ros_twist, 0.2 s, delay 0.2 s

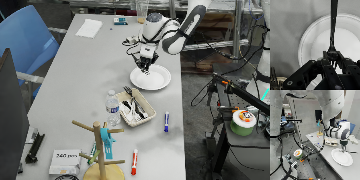R 593 -113 84, 11 -16 -98, -82 -57 0, 24. Camera 579 1131 1071, 4 -74 -68, -100 -6 0

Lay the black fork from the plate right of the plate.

twist: {linear: {x: 0.002, y: -0.001, z: -0.002}, angular: {x: 0.00, y: 0.00, z: 0.00}}
gripper: {position: 0.000}
